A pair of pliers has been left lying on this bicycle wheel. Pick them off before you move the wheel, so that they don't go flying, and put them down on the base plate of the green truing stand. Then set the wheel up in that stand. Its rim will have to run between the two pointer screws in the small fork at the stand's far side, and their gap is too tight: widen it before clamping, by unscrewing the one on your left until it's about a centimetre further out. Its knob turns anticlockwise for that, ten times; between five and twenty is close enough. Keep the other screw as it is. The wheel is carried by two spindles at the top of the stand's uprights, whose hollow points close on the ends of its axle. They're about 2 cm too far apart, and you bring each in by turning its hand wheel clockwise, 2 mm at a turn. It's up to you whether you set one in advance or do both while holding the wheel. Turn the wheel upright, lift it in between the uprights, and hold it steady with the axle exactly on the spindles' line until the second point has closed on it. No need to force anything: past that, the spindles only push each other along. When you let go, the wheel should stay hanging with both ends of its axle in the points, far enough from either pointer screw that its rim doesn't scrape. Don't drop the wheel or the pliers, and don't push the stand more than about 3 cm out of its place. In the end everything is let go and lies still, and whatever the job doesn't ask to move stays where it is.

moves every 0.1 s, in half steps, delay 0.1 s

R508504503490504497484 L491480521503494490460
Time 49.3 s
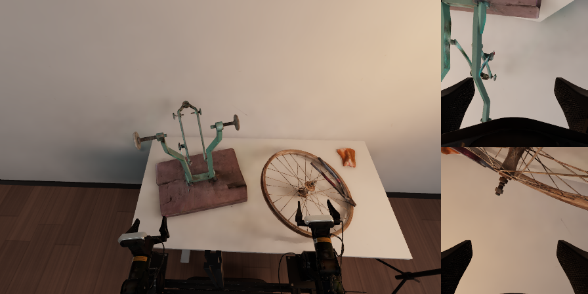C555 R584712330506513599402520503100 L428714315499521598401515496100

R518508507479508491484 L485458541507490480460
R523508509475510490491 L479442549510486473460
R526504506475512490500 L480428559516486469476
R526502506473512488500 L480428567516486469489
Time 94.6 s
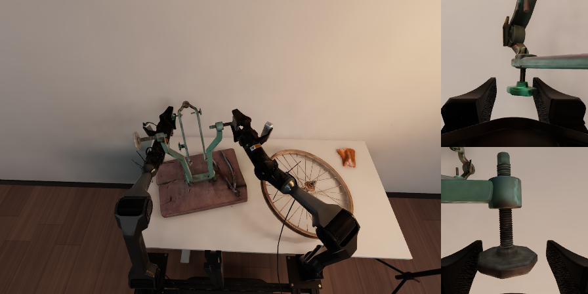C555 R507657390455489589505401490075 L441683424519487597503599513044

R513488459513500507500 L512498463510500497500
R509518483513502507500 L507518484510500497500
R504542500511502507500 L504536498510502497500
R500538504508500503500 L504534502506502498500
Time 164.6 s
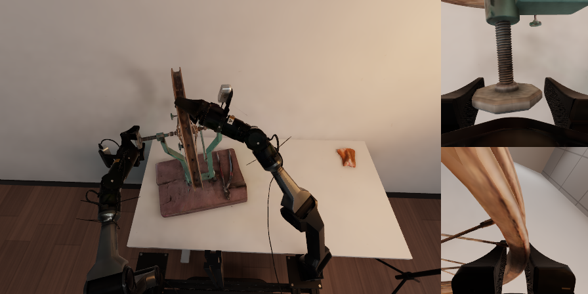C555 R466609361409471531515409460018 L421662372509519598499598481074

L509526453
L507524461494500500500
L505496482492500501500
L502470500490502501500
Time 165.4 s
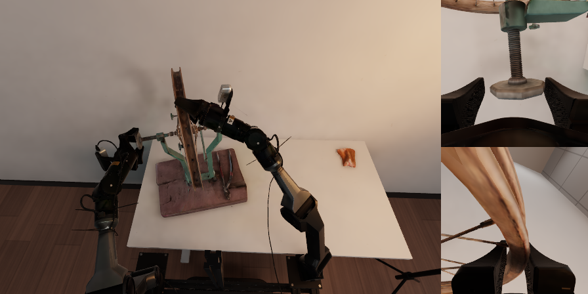C555 R466609361409471531515409460018 L422659371510525596497597475074

L483470545510496499500
L486478527512494499500
L489484513514494499500
L490488503512494499500
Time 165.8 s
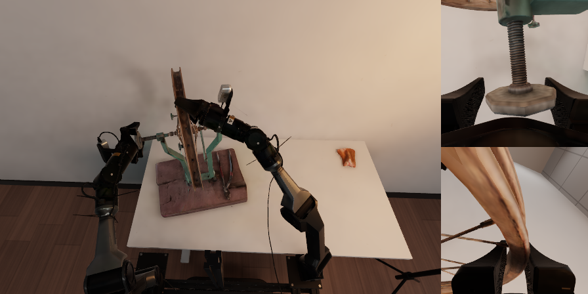C555 R466609361409471531515409460018 L421661377511527596497596473074

L492494499510494497500
L494500494508496499500
L496506494506496500500
L498512494
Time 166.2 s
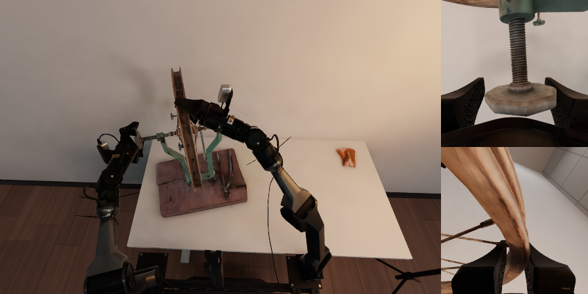C555 R466609361409471531515409460018 L420660377509522597498597478074

L498518496
L500518496
L500514498
L500508498
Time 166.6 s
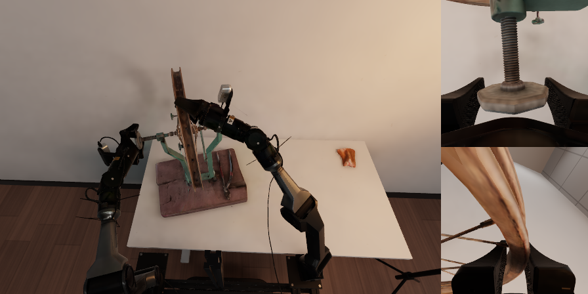C555 R466609361409471531515409460018 L420662377509521597498598479074

L500506500
L500506500
L500506500
L500504500
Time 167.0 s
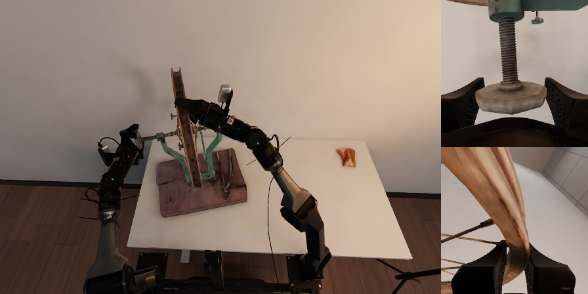C555 R466609361409471531515409460018 L420663377508521597498598479074

hold
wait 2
R502502500 L500508498
L502514496
R504502500 L508520469
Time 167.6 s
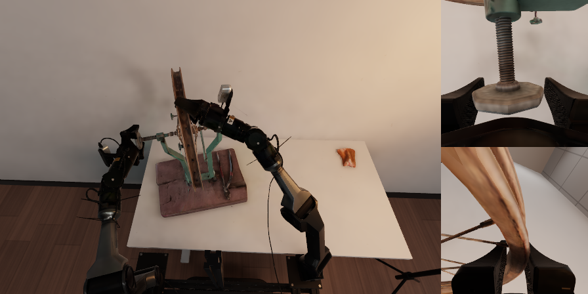C555 R466609361409472530515410460018 L420663376508521597499598479074

L514524443
L513526447
L511524455494502500500
L512526463490504501500
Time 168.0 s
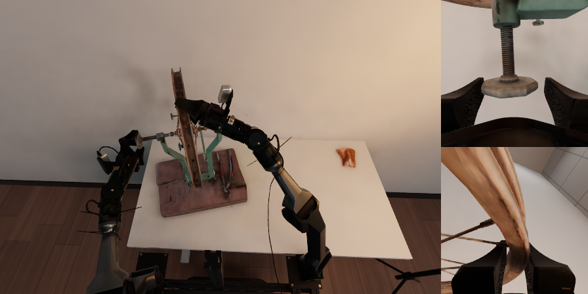C555 R466609361409471531515410460018 L422661369507516598499599484074

L509500481490504501500
L506470502490504501500
L498458532492504501500
L486454557
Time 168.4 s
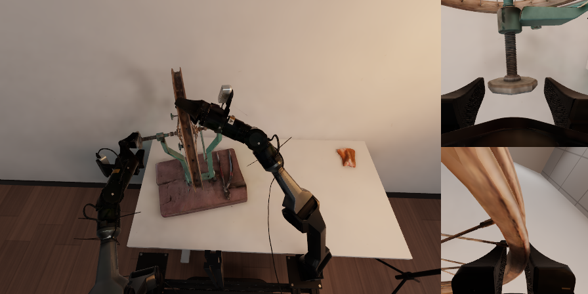C555 R466609361409471531515410460018 L423659366509520598499598480074

L482462563
L482466557
L481470547508496499500
L485492523512494499500
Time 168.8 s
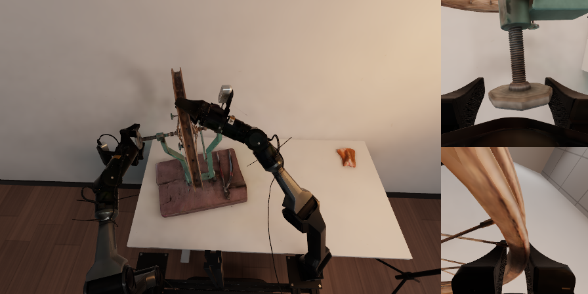C555 R466609361409471531515410460018 L422660375511528596498596473074

L490520503514494501500
L493534492512496501500
L504536466
L512528441
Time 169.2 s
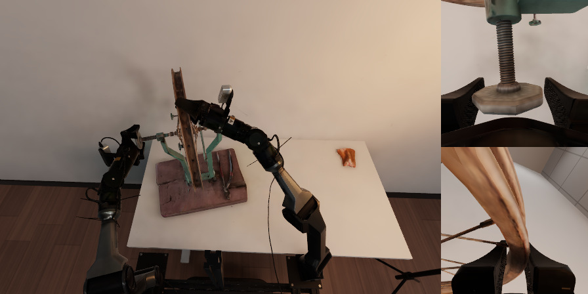C555 R466609361409471531515410460018 L421663375509520597499598480074

L511524447
L511524455494502500500
L510526463490502501500
L507500482490502499500
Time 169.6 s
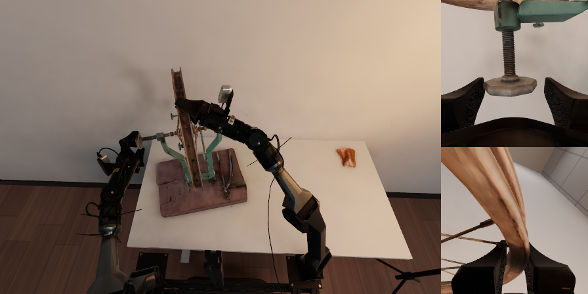C555 R466609361409471531515410460018 L422661367508516598499599484074

L504472502490504501500
L496460534490504501500
L488456559494502502500
L482464563
